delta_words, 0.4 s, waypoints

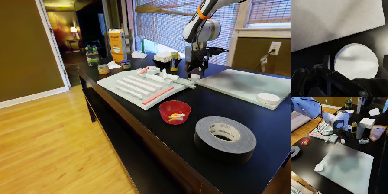R 306 318 867, 1 100 -3, -97 1 -26, 88. Camera 337, -3 46 89, 100 6 0

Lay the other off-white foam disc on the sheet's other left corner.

R left 5 down 9 away 13 tipaway 2 ccw 1 tipleft 1 open 1
